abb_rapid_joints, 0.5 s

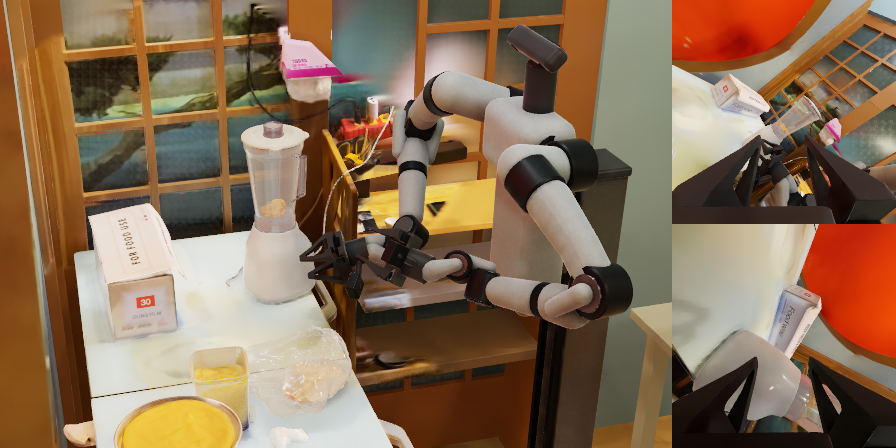R joints -18 63 -78 -123 -44 75 18, 373 -243 119, 92 -25 -29, 36 31 88, 62. L joints -6 68 -70 -141 67 -34 -8, 314 -24 273, 67 -72 17, -52 -29 80, 54. Camera 890 1701 1203, -26 -86 -44, -96 28 0
T_ROB_R: MoveAbsJ [-18.0,62.8,-77.6,-122.7,-43.5,75.4,18.3], vmax, fine, tool0;
T_ROB_R: g_MoveTo 61.6;
T_ROB_L: MoveAbsJ [-5.8,67.7,-69.9,-141.1,67.5,-34.2,-8.1], vmax, fine, tool0;
T_ROB_L: g_MoveTo 54.5;

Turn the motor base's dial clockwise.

T_ROB_R: MoveAbsJ [27.1,65.4,-37.8,-132.4,-59.8,77.2,19.4], vmax, fine, tool0;
T_ROB_R: g_MoveTo 62.9;
T_ROB_L: MoveAbsJ [-5.7,67.6,-70.0,-140.8,67.1,-34.2,-7.7], vmax, fine, tool0;
T_ROB_L: g_MoveTo 54.9;
